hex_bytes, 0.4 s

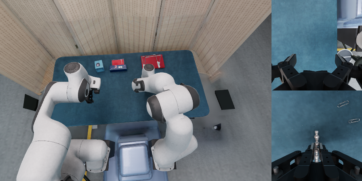R 102 1101 501, 0 100 0, -18 0 -98, 10. L -268 837 325, 1 100 -1, -1 -1 -100, 85. Camera 1149, 1 92 39, 100 -2 0

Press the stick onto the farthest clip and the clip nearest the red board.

7FA7FF7F9800800800FFF800800800800800800000
